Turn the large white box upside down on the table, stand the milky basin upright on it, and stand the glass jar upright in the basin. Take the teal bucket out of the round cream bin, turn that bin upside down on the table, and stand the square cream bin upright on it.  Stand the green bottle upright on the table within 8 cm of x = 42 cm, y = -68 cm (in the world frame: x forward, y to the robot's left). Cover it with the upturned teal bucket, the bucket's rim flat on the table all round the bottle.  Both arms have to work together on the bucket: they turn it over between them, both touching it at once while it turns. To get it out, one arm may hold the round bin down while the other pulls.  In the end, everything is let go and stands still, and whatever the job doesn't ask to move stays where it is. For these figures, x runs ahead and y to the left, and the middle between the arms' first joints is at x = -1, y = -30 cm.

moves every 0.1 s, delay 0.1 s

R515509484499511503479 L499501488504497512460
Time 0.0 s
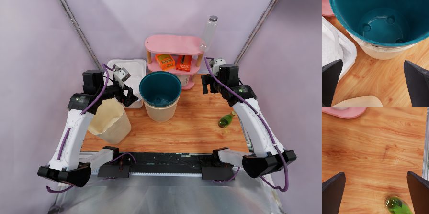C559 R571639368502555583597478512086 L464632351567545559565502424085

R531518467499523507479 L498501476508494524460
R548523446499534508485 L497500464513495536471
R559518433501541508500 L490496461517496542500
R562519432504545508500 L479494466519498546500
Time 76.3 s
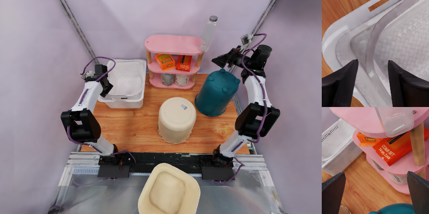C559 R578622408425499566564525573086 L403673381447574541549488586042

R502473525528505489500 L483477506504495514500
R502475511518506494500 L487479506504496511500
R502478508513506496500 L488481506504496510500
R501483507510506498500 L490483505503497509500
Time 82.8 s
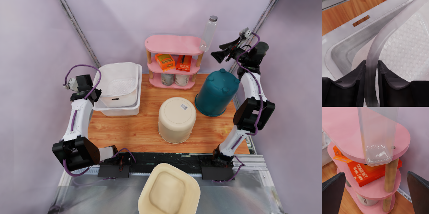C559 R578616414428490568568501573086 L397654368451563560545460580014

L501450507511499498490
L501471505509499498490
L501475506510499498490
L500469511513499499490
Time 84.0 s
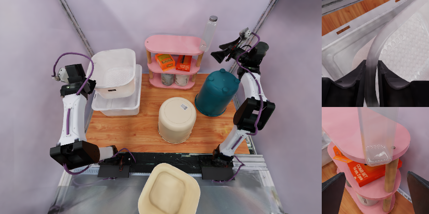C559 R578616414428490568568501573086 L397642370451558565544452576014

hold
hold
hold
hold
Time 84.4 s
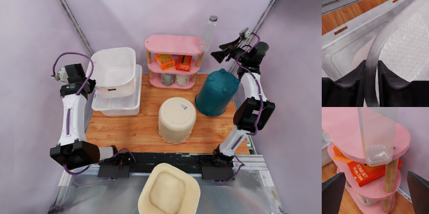C559 R578616414428490568568501573086 L397641370451558566544451575014

L499502499
L500502500
L500502500
L500502500
L500503500
L500503499
L500503499
L505493489494502499490
L509483479490504498490
L520466470491507498490
L530459465492509498490
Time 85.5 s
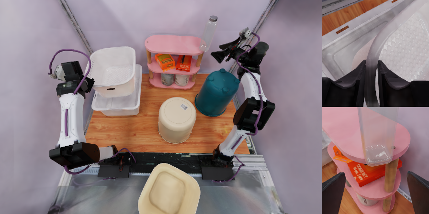C559 R578616414428490568568501573086 L399632367452558566546452575015

L546464462492516498490
L560469460492522499490
L573478464492531498490
L579481466493536499490
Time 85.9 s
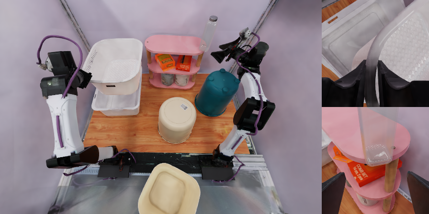C559 R578616414428490568568501573086 L413615360464556575559451565015

L580486472494540499490
L580490478495542499490
L580497485494542500490
L580503492494542501490
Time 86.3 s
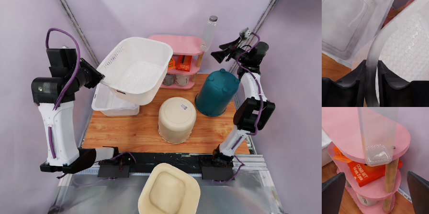C559 R578616414428490568568501573086 L437605353497554584579449535014

L582509497493541502490
L581513498493539502490
L573515497494534502490
L565515495495529501490
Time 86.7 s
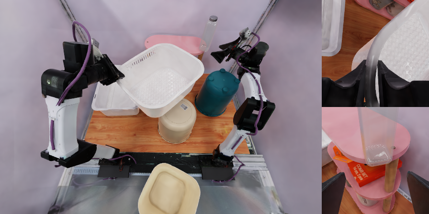C559 R578616414428490568568501573086 L461605353529556578587451502014

L553515494496523501490
L547513496498519500490
L540513499499516500490
L536516500498514499490
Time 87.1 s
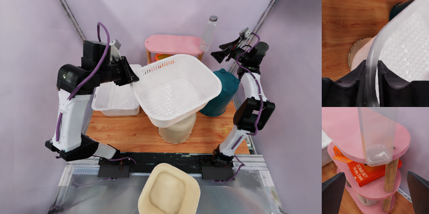C559 R578616414428490568568501573086 L475606350544556570586451485015

L533519504498512499490
L531522505499510499490
L524533502498509500490
L517544498497507501490
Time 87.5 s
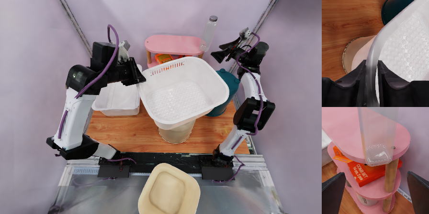C559 R578616414428490568568501573086 L482611352549556567584451478015

L508545492496506502490
L504540489496505501490
L505523491498504499490
L506515493498504499490
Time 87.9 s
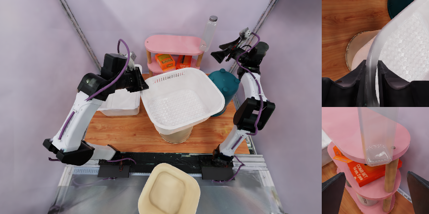C559 R578616414428490568568501573086 L482622351549558565585452478015

L507513495497504500490
L507513495496504500490
L507514495496504500526
L507515494496504501526
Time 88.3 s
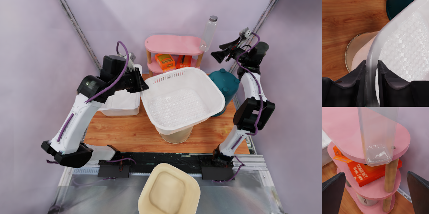C559 R578616414428490568568501573086 L482622351550557565584452477016

L505514494496503501524
L499517494495501504500
L496518496494500506500
L495515498495499505500
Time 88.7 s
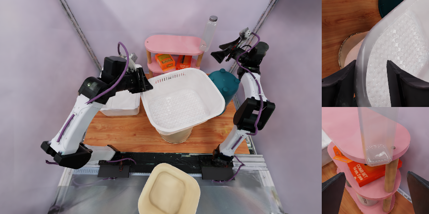C559 R578616414428490568568501573085 L485622350555555563582449474039

L495513498496499505500
L491503500497499505500
L487492503497499504500
L484481506499499503500
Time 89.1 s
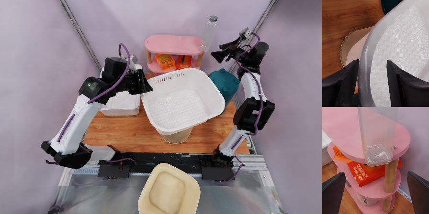C559 R578616414428490568568501573085 L484624349553560560583450477039

L482470508
L479464506
L477462504502502502500
L475468511508502507500
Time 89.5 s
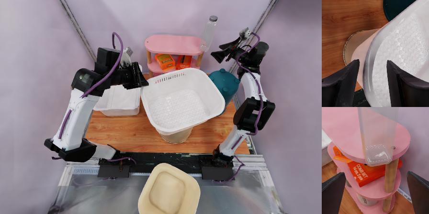C559 R578616414428490568568501573085 L478613353552558563584450478039

L473479516513502513500
L472498531519501518510
L470508549525499521510
L472520569529499521508
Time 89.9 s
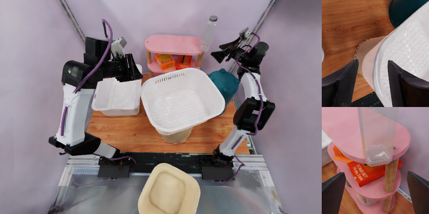C559 R578616414428490568568501573085 L472611358547557568588462471048

L474521581532500520500
L482518587534505518500
L489516589534508517500
L497520586534512520500
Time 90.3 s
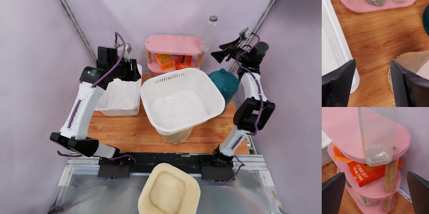C559 R578616414428490568568501573085 L465627379538552577592485464049

L504531584533514524500
L509540574534514531500
L509541566536512536500
L508534554539506541500
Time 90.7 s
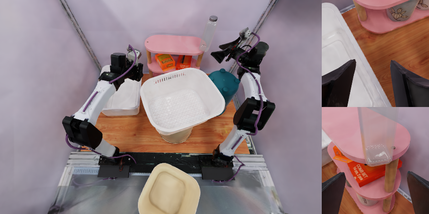C559 R578616414428490568568501573085 L467648398537546581585517451049

L508526547541501543500
L503521540540494544500
L497517537539488545500
L491515532535482545500
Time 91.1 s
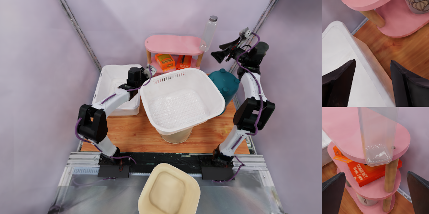C559 R578616414428490568568501573085 L473666407527536589565562456049

L488513526532478545500
L485511520527473545500
L482510514524470544500
L480508509519466543500
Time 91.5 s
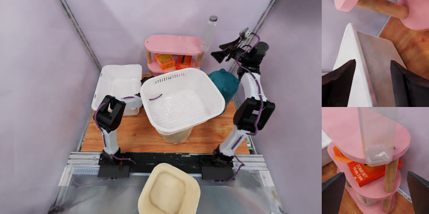C559 R578616414428490568568501573085 L474681412500523597531593478049

L481502508516464541500
L483484506515471527500
L485473502513480514500
L486469499510487505500
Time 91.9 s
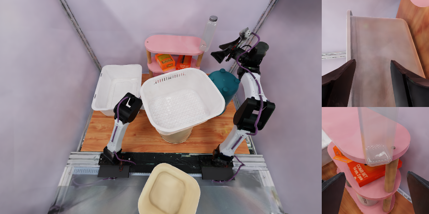C559 R578616414428490568568501573085 L472689414473510596498599489049

L490470501509491500500
L493476503507494499500
L495479503507495498500
L497483503506497498500
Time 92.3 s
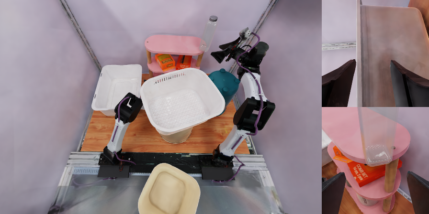C559 R578616414428490568568501573085 L470684414468504595497600494049

L497490502503498498500
L498496501
hold
hold
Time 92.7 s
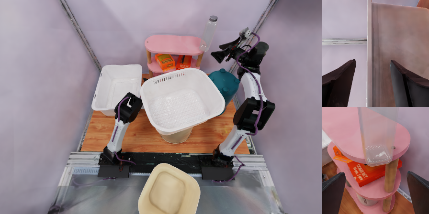C559 R578616414428490568568501573085 L470681414466501594498600498049

hold
L493497505
L486494508500500500500
L478493509
L474493509
